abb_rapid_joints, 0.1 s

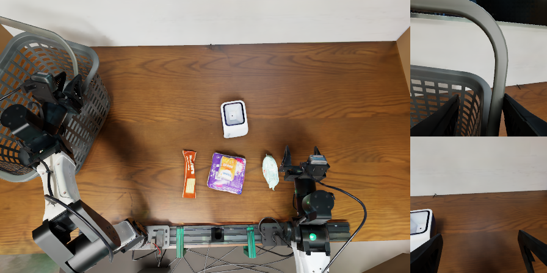R joints -3 0 1 -6 1 0, 242 -261 184, 99 -7 -10, -7 -100 2, 81. L joints 35 86 56 24 50 0, 421 388 323, 96 -26 -7, -25 -96 9, 45. Camera 39 30 944, 32 0 -95, -2 -100 0
T_ROB_R: MoveAbsJ [-2.6,0.3,0.8,-5.9,1.3,0.4], vmax, fine, tool0;
T_ROB_R: g_MoveTo 80.7;
T_ROB_L: MoveAbsJ [34.6,85.9,56.5,23.8,49.9,-0.3], vmax, fine, tool0;
T_ROB_L: g_MoveTo 45.0;

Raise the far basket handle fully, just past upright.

T_ROB_R: g_MoveTo 80.2;
T_ROB_L: MoveAbsJ [33.5,85.2,67.8,1.4,49.8,11.8], vmax, fine, tool0;
T_ROB_L: g_MoveTo 46.2;
